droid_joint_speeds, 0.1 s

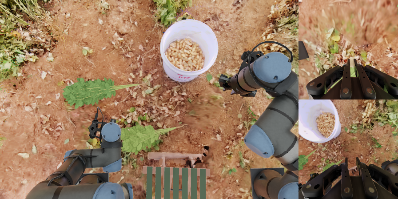R joints -42 -88 -96 -86 90 74, 418 -159 445, -1 0 -100, -45 -89 0, 26. L joints -88 -102 -156 -12 99 -77, 273 343 83, 0 16 -99, 98 -21 -4, 12. Camera 270 158 1304, 14 -2 -99, -3 -100 1

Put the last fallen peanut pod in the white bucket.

[0.00, 0.00, 0.00, 0.00, 0.00, 0.00, 0.70, -0.43, 0.63, 0.65, -1.34, -0.04, -0.43, 0.86]
